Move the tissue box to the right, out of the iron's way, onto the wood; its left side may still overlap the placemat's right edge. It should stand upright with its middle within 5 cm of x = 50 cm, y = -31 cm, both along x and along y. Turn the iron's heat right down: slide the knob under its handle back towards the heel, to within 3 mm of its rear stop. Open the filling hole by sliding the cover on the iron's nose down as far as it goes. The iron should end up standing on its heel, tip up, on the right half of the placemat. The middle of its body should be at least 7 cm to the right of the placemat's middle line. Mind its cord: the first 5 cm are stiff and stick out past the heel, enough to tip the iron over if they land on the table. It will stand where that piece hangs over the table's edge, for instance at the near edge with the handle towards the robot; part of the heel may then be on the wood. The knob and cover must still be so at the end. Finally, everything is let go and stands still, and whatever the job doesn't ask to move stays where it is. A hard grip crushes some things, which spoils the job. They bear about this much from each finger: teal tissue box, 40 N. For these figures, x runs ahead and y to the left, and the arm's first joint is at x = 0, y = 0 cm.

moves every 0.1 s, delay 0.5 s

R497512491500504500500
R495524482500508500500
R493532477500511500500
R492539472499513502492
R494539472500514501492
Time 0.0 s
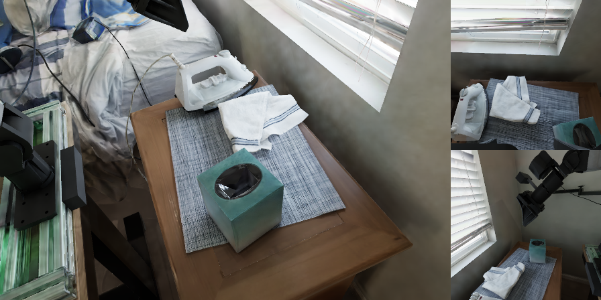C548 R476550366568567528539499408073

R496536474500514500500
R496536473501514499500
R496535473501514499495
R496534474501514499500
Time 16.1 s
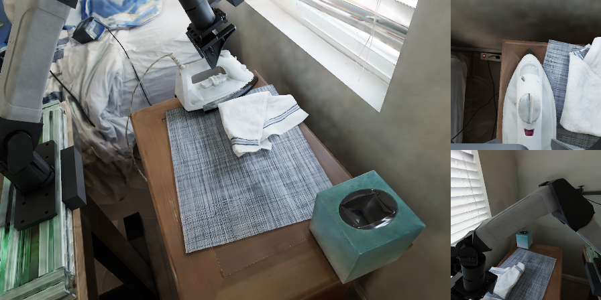C548 R475610428529595512543499410066

R505505496
R505505495
R504505495
R504505495
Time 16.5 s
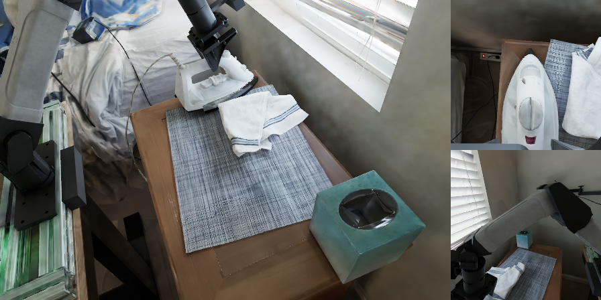C548 R475612429529595512543499410066

R502504496
R501502498
hold
hold
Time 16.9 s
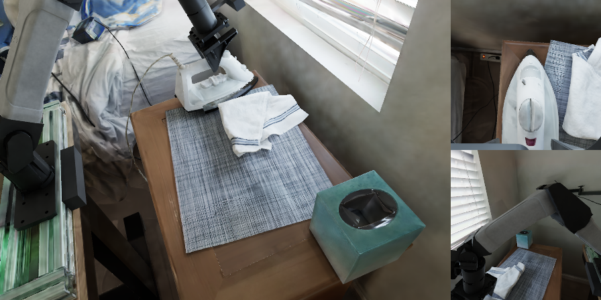C548 R476612429529595513542499409066

hold
hold
hold
R499500500500500500460
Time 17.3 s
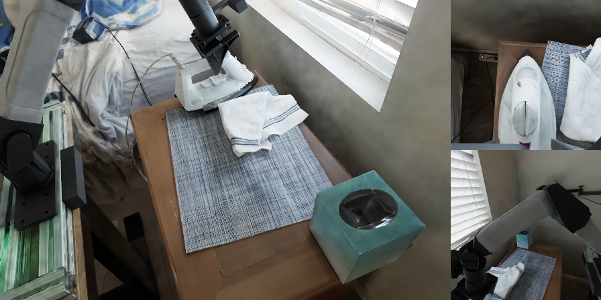C548 R477613428529595512542498409066

R499500500500500500460
R499500500500500500460
R500499500500500500469
R500499500499500500470
R500499500499500500470
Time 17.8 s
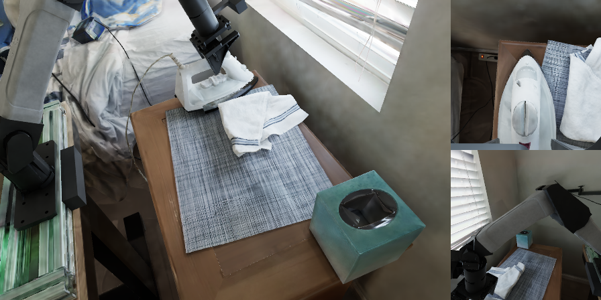C548 R477613428529595512543498410052

R500499500500500500470
R498485498
R497471496
R495457494
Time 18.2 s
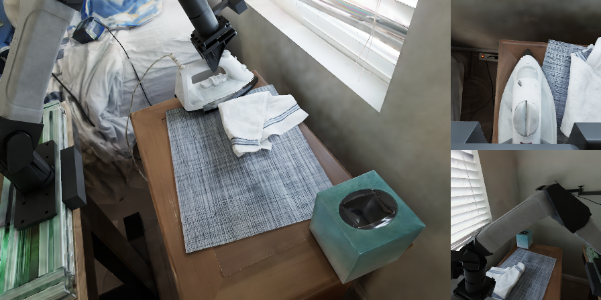C548 R477613428529595512543499410031

R493444492
R493430492
R497417497503500497490
R503419504507500494490
R507425510510500492490
R509434512511500491490
R509441512510500491490
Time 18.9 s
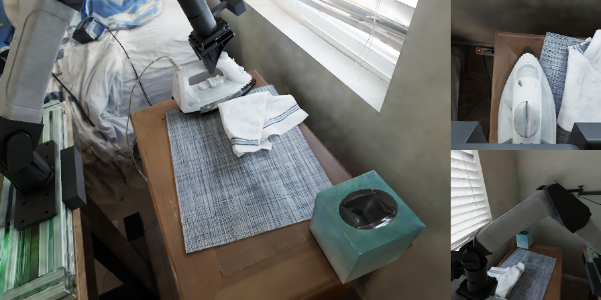C548 R473613424524597506543495410031

R509444512510500492490
R509444512510500491490
R510447512511500491490
R508454511510500492490
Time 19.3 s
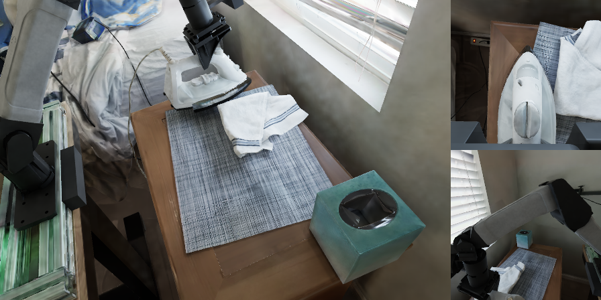C548 R472606422522598503543493410031

R507466507507500494490
R504481505504500496490
R502495502
R500505499
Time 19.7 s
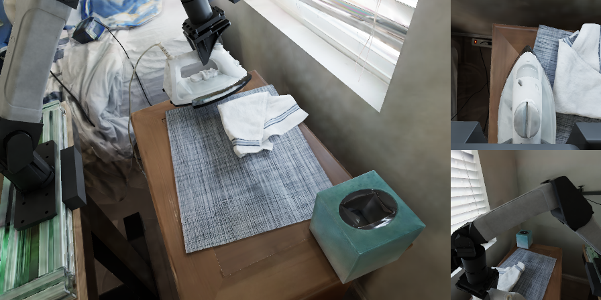C548 R473599423524597507543495410031

R500506499
R501506499
R501506499
R501506500
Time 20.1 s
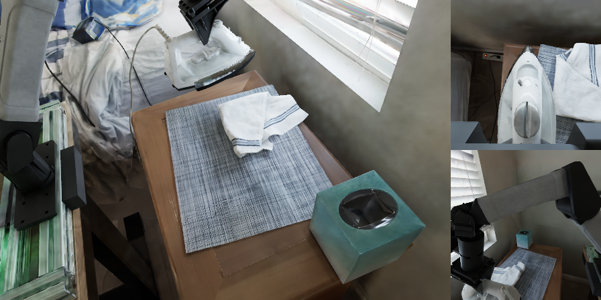C548 R474591425529595512543499410031

R500506500
R500506500
R500506500
R500506500
R499505485
R499504470
R497500458500501500490
R501487452
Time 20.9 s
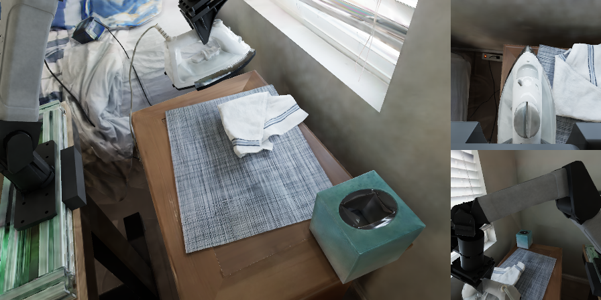C548 R474591425529595512543498410031

R506477456505501497490
R508475464507500495490
R506479467507499496490
R503486466506498497490
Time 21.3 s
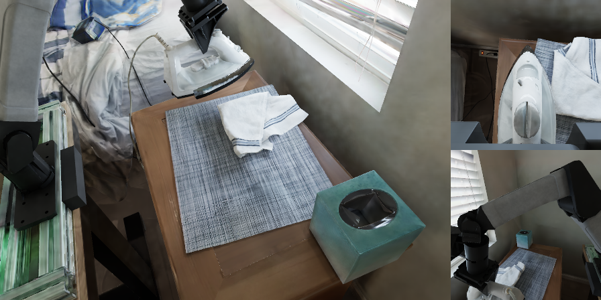C548 R471598415525597506542495409031

R500491463504498499490
R500494460503498500490
R502493460503498500490
R504492462504498499490
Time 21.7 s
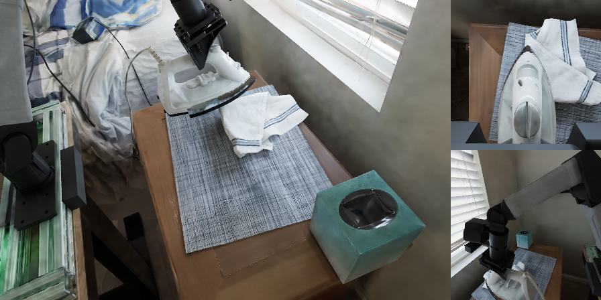C548 R473594401529596507539495408031

R506492463504498498490
R507493463504497498490
R507494465503497499490
R508496465503497499490
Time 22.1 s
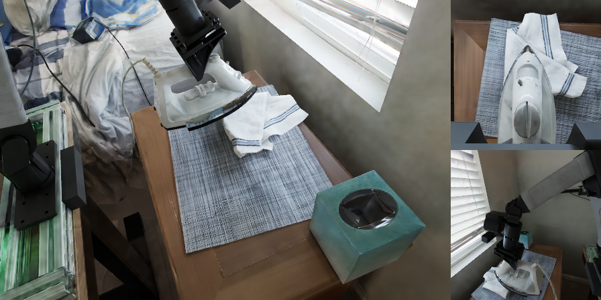C548 R473594387528596507538496407031

R509497464503496499490
R509497466503496499490
R510497465503496499490
R512497465503496499490
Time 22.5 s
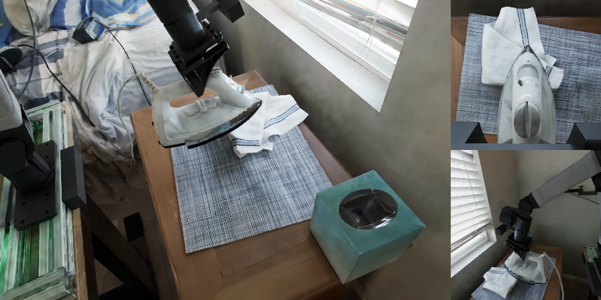C548 R475593372529595508536497407031

R512497469503496499490
R513498468503496499490
R514499467503496499490
R514499469503496499490
